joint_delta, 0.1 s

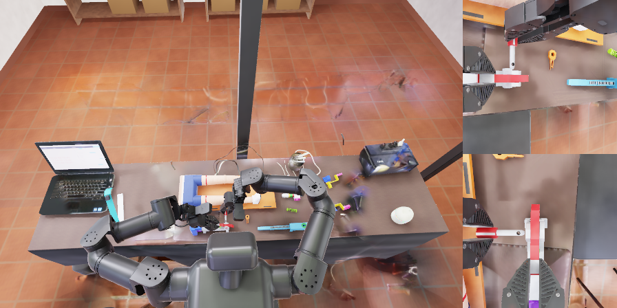R joints -98 -32 115 -101 3 -22 56, 370 10 66, -5 24 -97, -1 97 24, 15. L joints -69 67 -82 -137 49 48 -30, 296 62 76, 0 -57 -82, -100 0 1, 12. Camera -82 -1 1339, 53 -2 -84, -4 -100 0

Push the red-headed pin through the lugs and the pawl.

R501496500498499500499485 L500500500500500500500488
